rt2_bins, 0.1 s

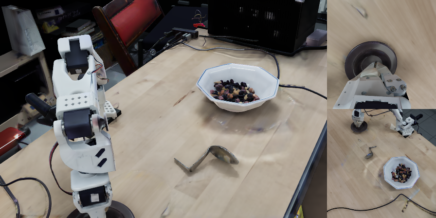R 208 -209 32, 18 -16 -97, 73 -64 24, 6. Camera 464 -387 430, -49 66 -57, 83 56 -7

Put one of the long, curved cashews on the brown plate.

0 128 128 128 128 128 128 250
